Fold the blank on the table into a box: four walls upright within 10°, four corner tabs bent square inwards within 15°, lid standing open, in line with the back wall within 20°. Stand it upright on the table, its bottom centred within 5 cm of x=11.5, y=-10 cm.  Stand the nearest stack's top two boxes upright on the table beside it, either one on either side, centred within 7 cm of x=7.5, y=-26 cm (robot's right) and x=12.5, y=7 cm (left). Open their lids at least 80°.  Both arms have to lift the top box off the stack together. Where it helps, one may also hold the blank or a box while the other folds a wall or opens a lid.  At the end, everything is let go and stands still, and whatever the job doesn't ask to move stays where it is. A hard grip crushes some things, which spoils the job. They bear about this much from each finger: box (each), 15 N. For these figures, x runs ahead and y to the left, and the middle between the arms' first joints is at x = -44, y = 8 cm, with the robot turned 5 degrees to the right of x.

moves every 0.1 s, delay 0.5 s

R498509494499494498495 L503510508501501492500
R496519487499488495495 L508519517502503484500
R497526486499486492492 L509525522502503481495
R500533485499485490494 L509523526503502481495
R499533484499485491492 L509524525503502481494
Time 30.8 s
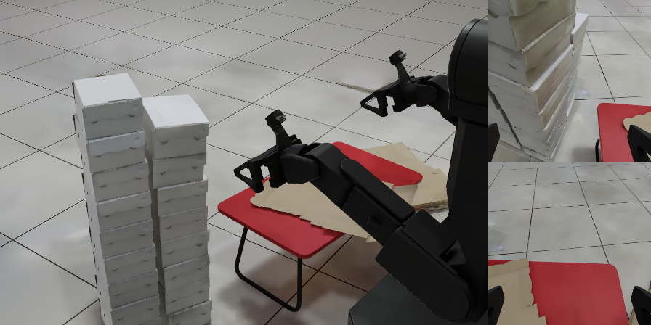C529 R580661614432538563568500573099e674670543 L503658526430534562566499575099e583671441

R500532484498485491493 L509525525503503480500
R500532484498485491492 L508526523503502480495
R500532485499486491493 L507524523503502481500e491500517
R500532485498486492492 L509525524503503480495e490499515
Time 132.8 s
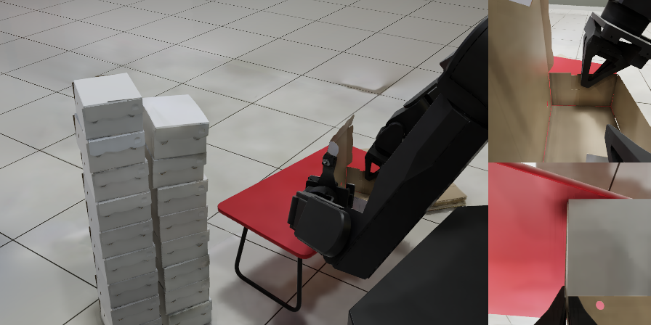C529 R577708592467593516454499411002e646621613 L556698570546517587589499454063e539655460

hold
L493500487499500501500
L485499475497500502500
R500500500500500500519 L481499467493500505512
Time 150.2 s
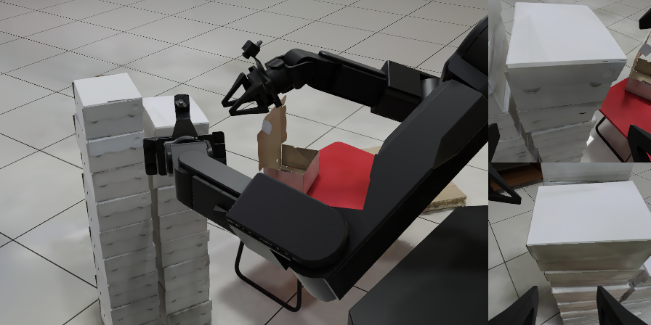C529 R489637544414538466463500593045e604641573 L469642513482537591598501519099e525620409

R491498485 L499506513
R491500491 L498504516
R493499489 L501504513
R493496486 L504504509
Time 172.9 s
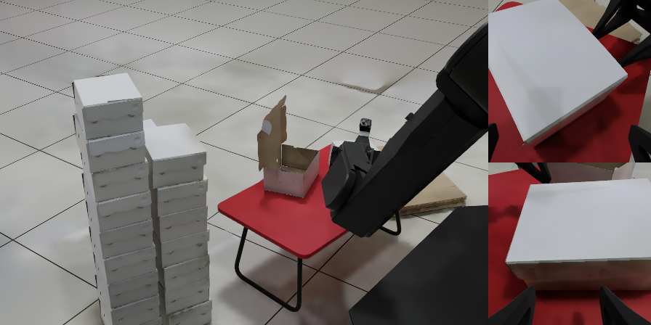C529 R594709616410537477475501597049e683635601 L575702597526563573594500466100e546653488

L500505500
L499509499
L498510499
L498510498
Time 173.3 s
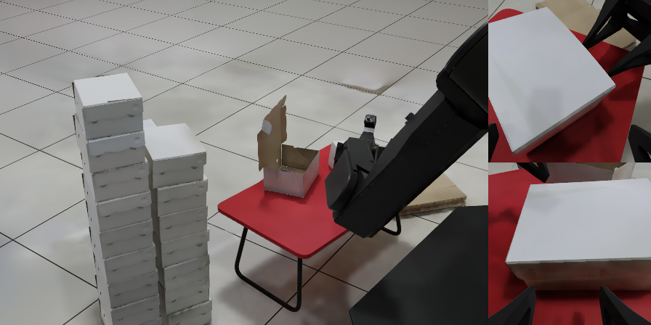C529 R594709616410537477475501597049e683635601 L578700598527562574594500466100e547653489

L498510497
L498510497
L498509497
L497510496
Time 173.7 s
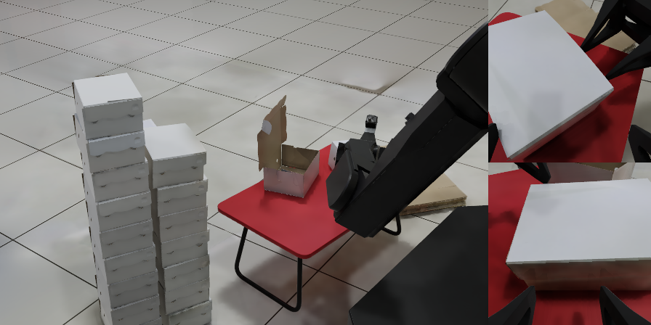C529 R594709616410537477475501597049e683635601 L578700598527561575594500466100e547653489

L497509496
L497509496
L497509496
L497509496
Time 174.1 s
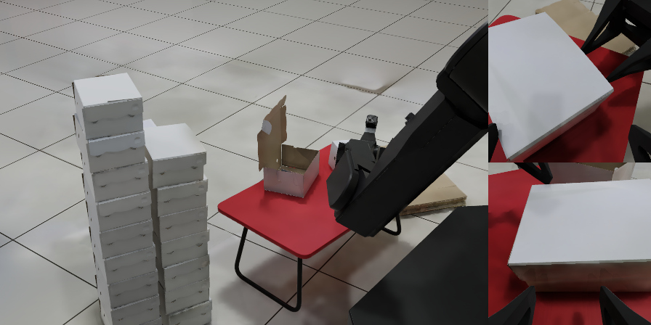C529 R594709616410537477475500597049e683635601 L578700599527560575594500466100e547653490

L497509496
L497509496
L497509496
L497509496
L497509496
L497508496
R495499500 L497508496
R490498499 L497508496
R485497498 L497507496
R485496497 L497507496
R491496498 L498507497
R495496500 L497507496
R497490499 L498507496
R497485500 L497507496
R499477499 L497506496
R497469498500500504500 L497506496
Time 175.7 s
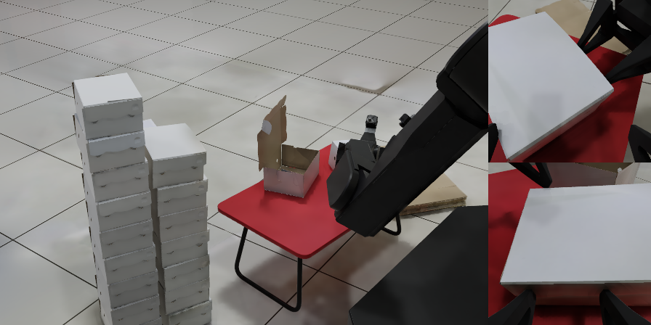C529 R590709615411538476474500597049e681636601 L578700599527560575594500466100e547653490

R494463498501500504500 L498506496
R493462496500499503500 L498506495
R489460494500498504500 L497505495
R487461494500499504500 L497505495
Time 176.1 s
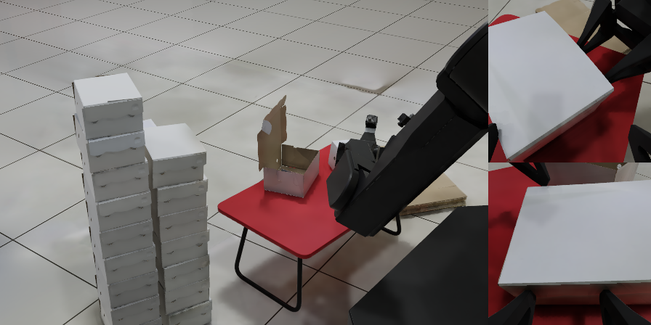C529 R590709615411540477475501597049e681636601 L578700599527560575594500466100e547653490

R489470494500499504500 L498506494
R489475493500498504500 L499505494
R490480494 L500505494e495498498
R489478493499499503500 L499505494e495498498
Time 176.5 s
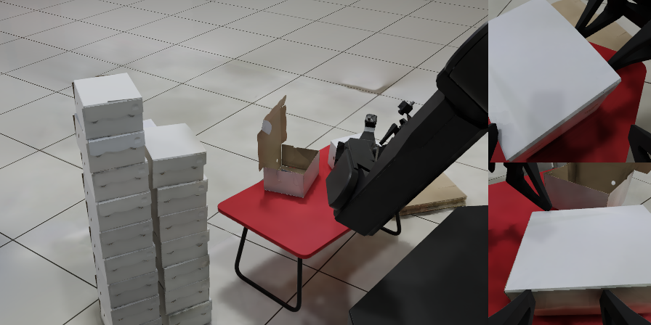C529 R589699615411541478476501597049e686632602 L578700599527560575594501466100e547653490

R488478493500499504500 L499506493
R491482494500498504500 L501506493
R492484494500498503500 L502505493
R491484496 L502505493
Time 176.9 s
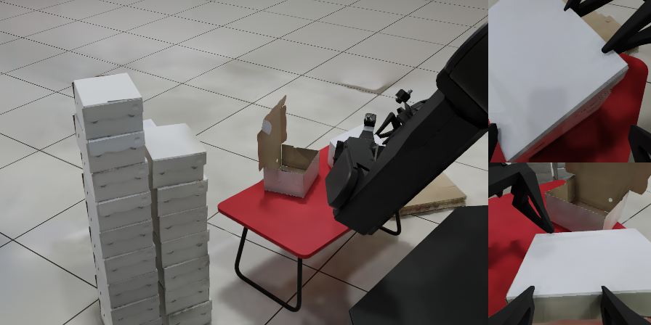C529 R587692615411540478476501597049e688630603 L577700600526560575594500467100e547652490

R490482495500499503500 L502505493
R489481495500499503500 L503505493
R489481494500498503500 L503505493
R491484495500498504500 L504505493
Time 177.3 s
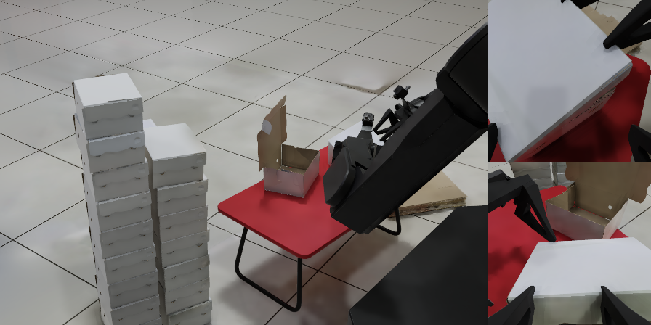C529 R585689614411540478476501597049e688630603 L576699600526561575594500467100e546652490

R493486496500499504500 L505505493
R495490496 L505505493
R496491495 L505505493
R496491495 L505505494
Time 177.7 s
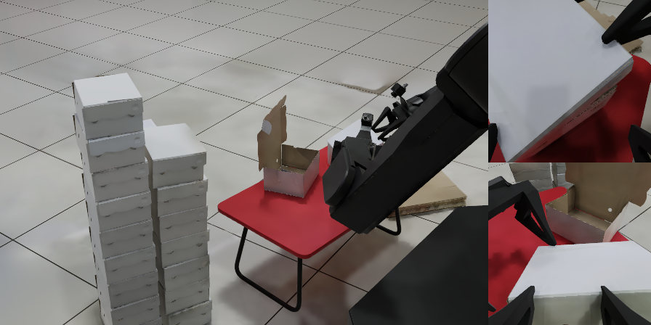C529 R583687614411541478477501597049e688630603 L575699599525561575595501467100e545652490

R497492495 L505505493
R498494496 L505505493
R499497498 L505505493
L505505493
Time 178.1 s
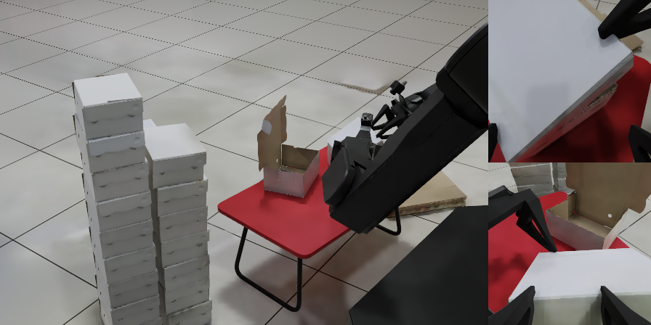C529 R582685613411539478476500597049e688630603 L575699599525561575595501467100e545651490

L505506493
L505505493
L505505493
L505505493
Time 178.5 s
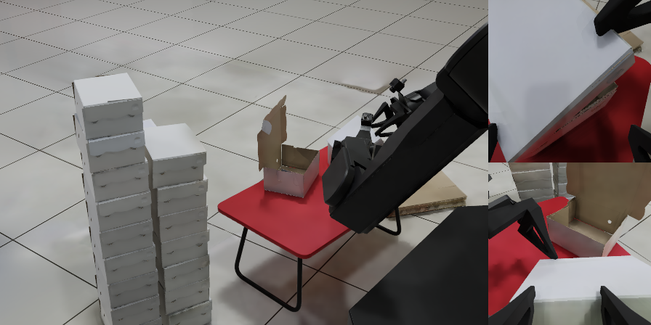C529 R581683613410537478476500597049e688630603 L575699600525561575595501467100e545651490

R504496501 L501498492
R506491501 L497490492
R518493505501500497500 L500491480505496498495
R532499512502501495500 L501492471511490497495
R541511517502502492500 L511496469513488496492
R539518515502501491500 L513492480513487496492
R525524511502501492500 L514486500513488497492
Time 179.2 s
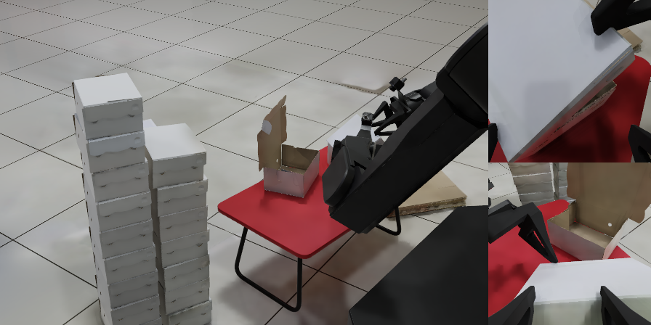C529 R580681612410536477476500597050e689629603 L576699599526562574594500467100e546652489

R517530511502502493500 L512487510512489498492
R514532510501503493500 L512489516510491498492
R510525506500502494500 L509491512506495498492
R506521502500501496500 L503496507504495499492
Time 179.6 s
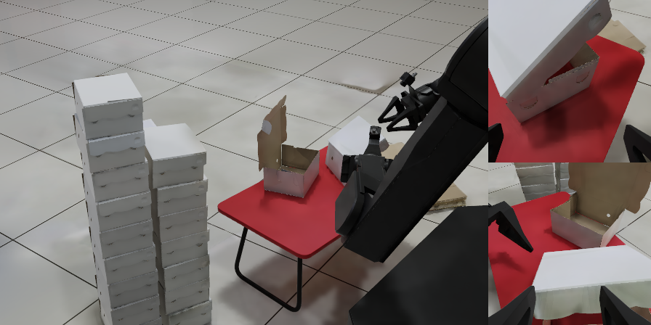C529 R589680614412541477475500597050e694624604 L579702589517554582598500479091e550659477

R506521503500501496500 L498497506504494500492
R506520505500501496500 L504496508504495498492
R506519505501501496500 L505494508504496498492
R505517504501502496500 L501493508504495499492
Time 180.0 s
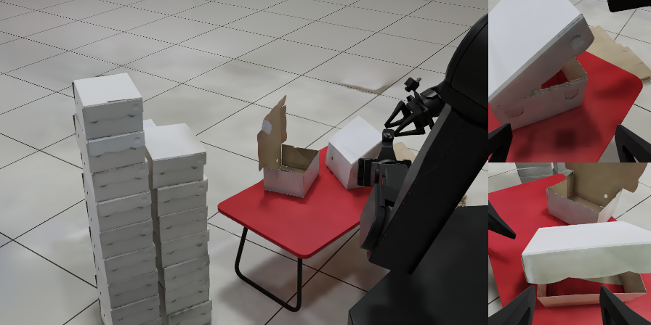C529 R594686617414546479476499597050e695623604 L585700591507543590600501492078e559664475

R504515504500501497500 L499495507504495499492
R505516503 L501495507504496499492
R505516506501502497500 L500494506504496499492
R503511506501502497500 L497494505503497499492
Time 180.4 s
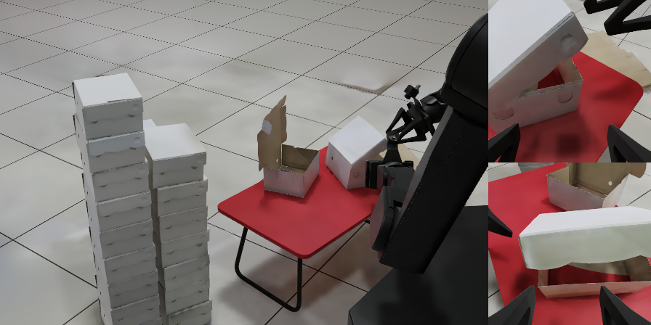C529 R595691617416549478475500597050e694625604 L587701592502540592600501497065e564665476

R502508504 L496494503502498499492
R502507503 L494493503502498500492
R502507504 L494491504502498500492
R502506504 L495491504502499500492
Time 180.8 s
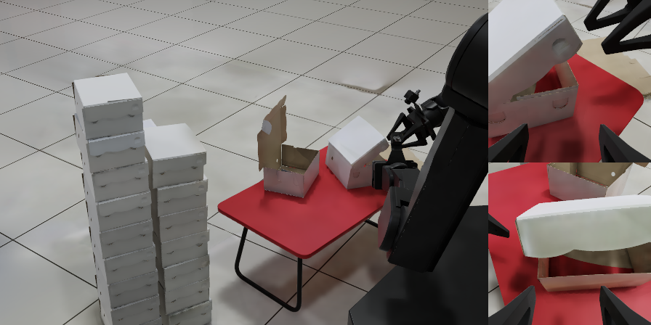C529 R596695617416550478475501597050e693626603 L589702594498537593600501501052e568666478

R502505503 L497492503502499499492
R501502502 L498493503502499500492
L500494502502500500492
L501495502501500500492
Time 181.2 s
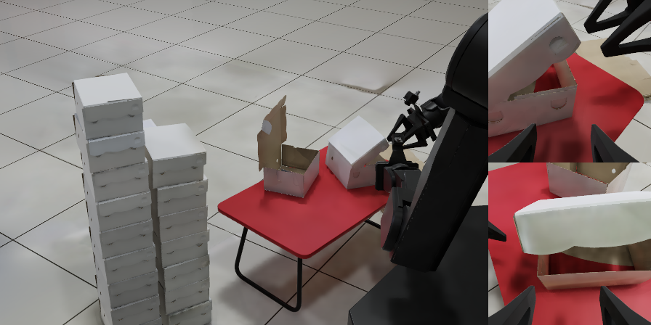C529 R596695617417551478475501597050e693626603 L589702594498537593600501502041e569666478

L500497501500500500492
L500498501501500500492
L500499501501500500492
L500500500500500500493
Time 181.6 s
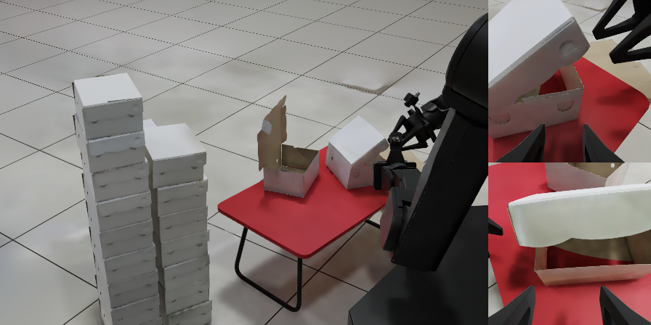C529 R597697617417552479476501597050e692626603 L588702594496536593600501504028e569667478

L500500500499500500495
L499500500500500500495
L500499500501500500495
hold
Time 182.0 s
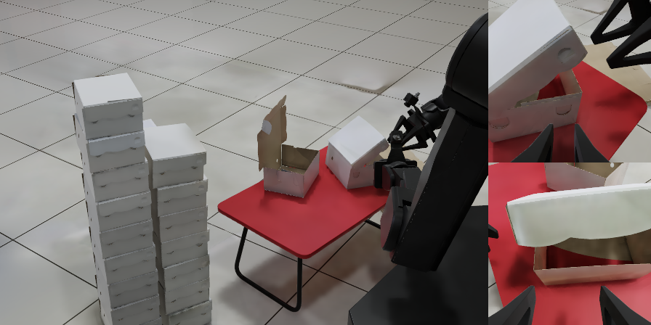C529 R597697618417552479476501597050e692626603 L588701595496535594600500504014e569667478

hold
hold
R494503512501498499500 L502500508501503500500
R488506524501496497500 L505500515502507500500
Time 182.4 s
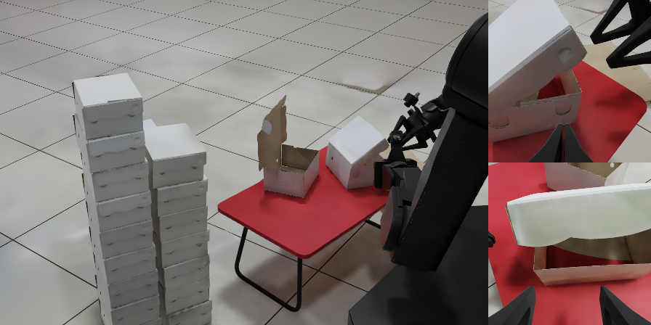C529 R597697618417552479476501597050e692626603 L588701595496535594600500504002e569667478

R482506535501498497500 L506503520501508500500
R484507536501499497500 L502504522501507501500
R486509521 L500506512499504501500
R485508507 L500509502
R484505495 L500509497
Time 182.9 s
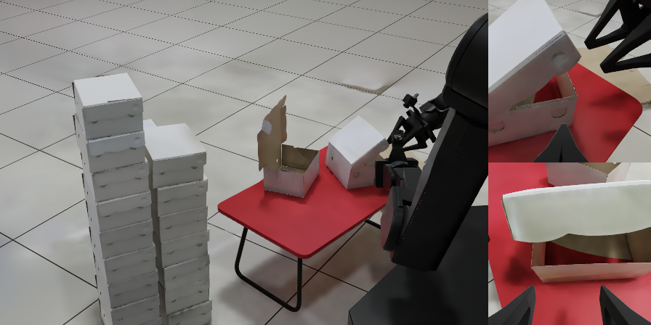C529 R596698619419554477473500596050e689627604 L590700596500533594600499501000e569666479

R482503493 L500508497
R488502497 L500508497e493497503
R495504499 L500506498e493496504
R501508500 L496503505
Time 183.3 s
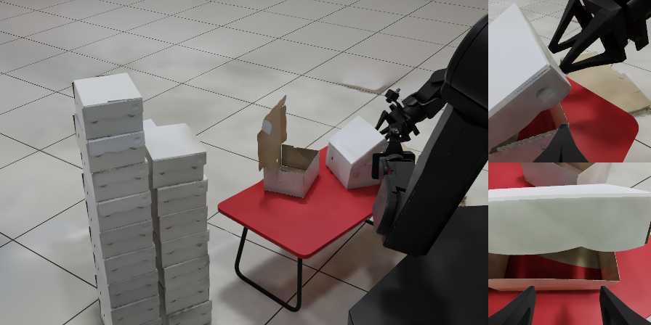C529 R588700630421556476471499596050e676627608 L591698603506530595600499494000e567664486

R503509500 L490503508
R501508499 L492502510
R501507498 L498498508
R502506498 L501496510
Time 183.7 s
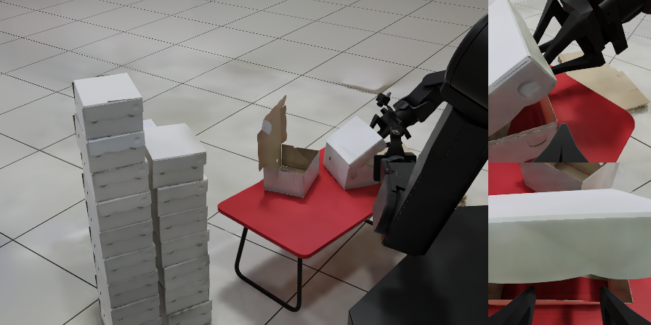C529 R583701627421556475470500595050e672629608 L592700603508532595600498493000e566663487

R502505497 L501496510
R501502498 L498496511
R501501499 L497495511e496492514
R501501499 L498496510e495492513
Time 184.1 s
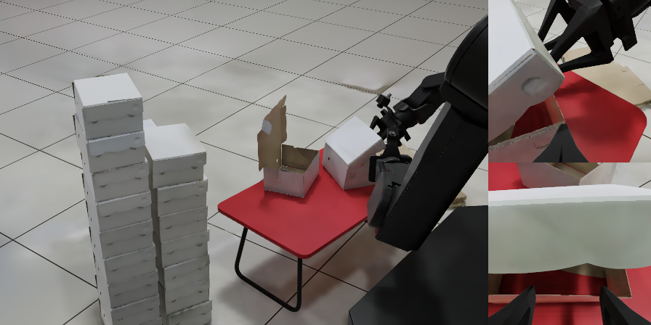C529 R583702628421555475470500595050e671630608 L589702604507533594600501492000e565662489

R501501499 L500497507
R501502499 L504499503
L505499502
L505498502
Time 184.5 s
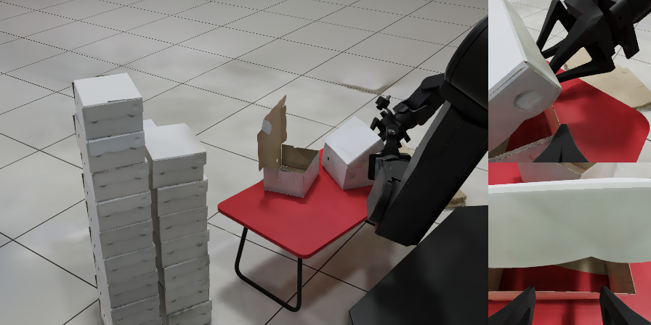C529 R583704628421556475470500595050e670630608 L589702607507533594600500492000e565661492

L504498502
L502498502
hold
hold
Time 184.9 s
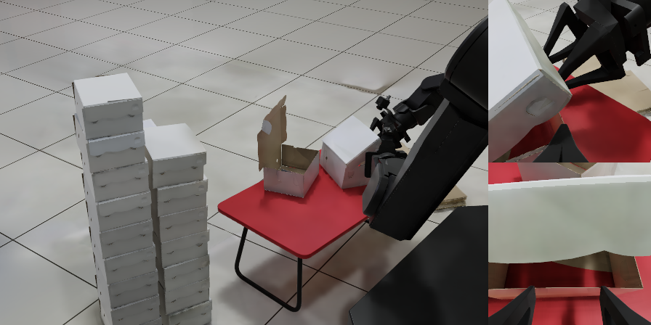C529 R583704628421556475470500595050e670630608 L587701608507533594600500493000e563659494

hold
hold
hold
R501495500499499502500
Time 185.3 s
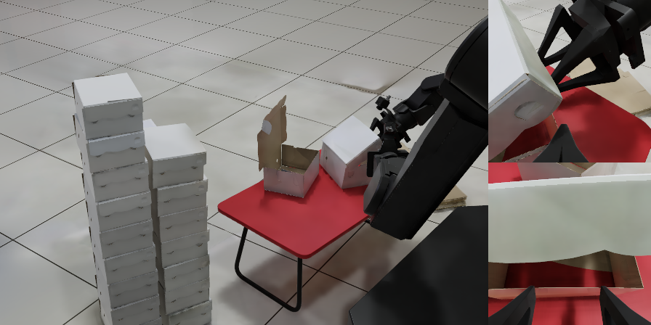C529 R583704628421556475470500595050e670630608 L589701609507532594600500493000e564659494

R502490501499499504500
R504489503500499503500
R505487504499499504500
R501489504500499503500
R498495504
R493496503501500501500
R489494501
